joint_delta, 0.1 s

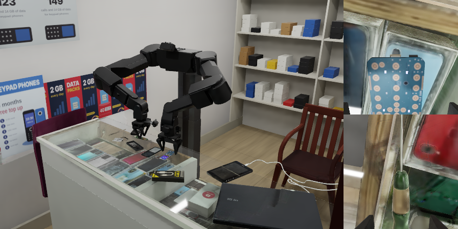R joints -73 16 110 -100 -65 10 69, 431 -1 26, 0 1 -100, 98 21 0, 42. L joints 79 -45 -113 108 -40 -62 19, 471 240 23, 0 0 -100, -20 98 0, 73. Torso joints 0. Base. Camera 1609 1238 772, -71 -61 -34, -65 76 0

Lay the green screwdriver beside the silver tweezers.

R500499503508506500496501 L494502500494500505498501 B500500500
